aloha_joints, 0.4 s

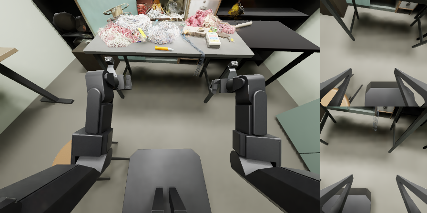R joints -13 17 -6 -107 -16 3 83, 568 -308 13, 61 -2 -79, 2 -100 4, 99. L joints 17 -13 -6 111 12 12 -89, 573 237 42, 62 -2 -79, 2 -100 4, 99. Torso joints 140. Base. Camera 219 27 396, 51 1 -86, -1 -100 -1
[0.305, -0.234, -0.099, 1.941, 0.211, 0.214, -1.549, 0.99, -0.234, 0.288, -0.108, -1.862, -0.283, 0.056, 1.456, 0.99, 0.140, 0.000, 0.000, 0.000]

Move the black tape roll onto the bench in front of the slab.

[0.899, -0.751, -0.950, 2.075, 0.753, 0.993, -1.549, 0.99, -0.489, 0.847, 0.321, -1.967, -0.758, -0.515, 1.555, 1.00, 0.140, 0.000, 0.000, 0.003]
